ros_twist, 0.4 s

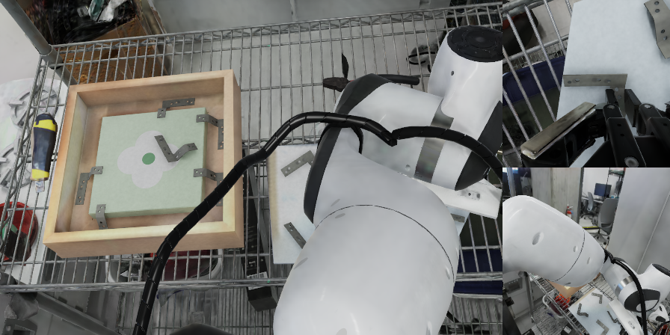R 663 -337 22, -11 3 -99, 27 96 0, 15. Camera 295 -207 866, 44 17 -88, 6 -98 -16

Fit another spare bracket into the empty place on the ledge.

twist: {linear: {x: 0.001, y: 0.000, z: 0.024}, angular: {x: -0.02, y: 0.00, z: 0.00}}
gripper: {position: 0.000}
